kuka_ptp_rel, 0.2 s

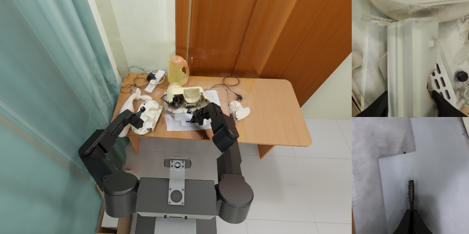R joints -64 6 55 -14 2 68 0, 587 -82 18, 6 55 -83, 99 -10 1, 4. L joints 50 -39 -60 66 60 -15 -64, 534 280 40, 21 -17 -96, -58 -81 1, 44. Camera -139 -5 1194, 54 3 -84, 4 -100 0

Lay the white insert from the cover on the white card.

R: PTP_REL {A1 1.96, A2 3.23, A3 -5.83, A4 -7.80, A5 -7.10, A6 2.19, A7 13.01}
R: GRIP(0.0)
L: PTP_REL {A1 0.53, A2 -0.43, A3 0.48, A4 0.95, A5 0.46, A6 0.31, A7 -1.49}
L: GRIP(38.2)
